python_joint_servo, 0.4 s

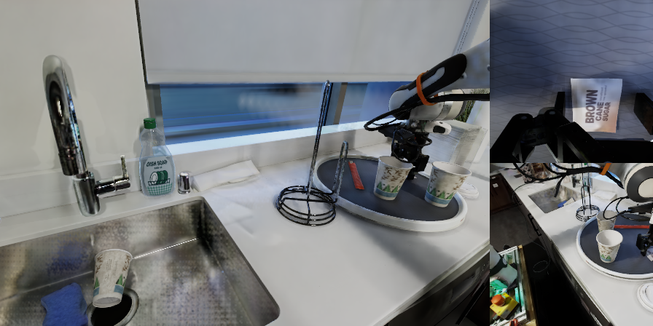R joints -2 41 -28 -86 18 123 73, 641 -298 25, -3 -4 -100, 96 -29 -1, 67. Camera 146 547 392, 84 -36 -41, -37 -93 5
arm.servo_j([-0.040, 0.710, -0.486, -1.506, 0.314, 2.140, 1.267])
arm.gripper.move(0.067)

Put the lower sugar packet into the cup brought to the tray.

arm.servo_j([-0.061, 0.711, -0.462, -1.522, 0.356, 2.161, 1.246])
arm.gripper.move(0.014)
